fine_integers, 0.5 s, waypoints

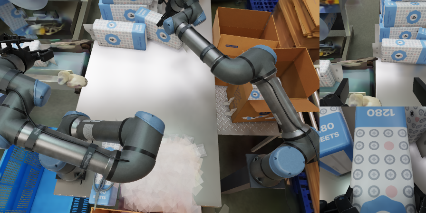R 838 56 477, 24 48 -84, 89 -45 -1, 74. L 375 526 748, 85 -1 -52, -2 -100 -1, 88. Camera -201 27 1415, 44 2 -90, 3 -100 -1
83770,5646,47698,-23469,-14465,-6814,7431,37533,52650,74805,27367,-351,15335,8759

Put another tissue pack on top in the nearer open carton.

83770,5550,48234,-23529,-14398,-6860,3405,37534,52651,74806,27367,-351,15335,8760
